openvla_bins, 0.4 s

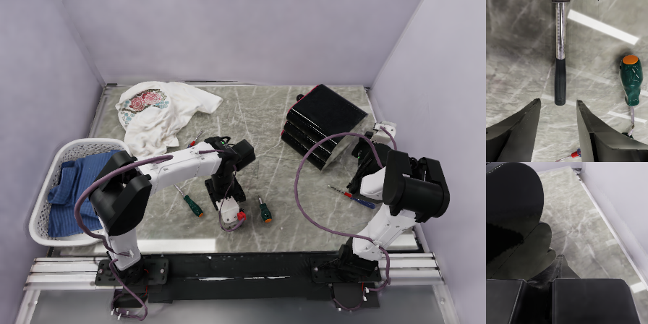R 417 -81 935, 28 -77 58, 96 25 -13, 0. L -61 100 854, 4 64 77, -93 31 -20, 42. Camera 860, 2 -50 -86

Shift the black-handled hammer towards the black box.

128 128 128 128 128 128 1 129 142 147 128 129 130 131
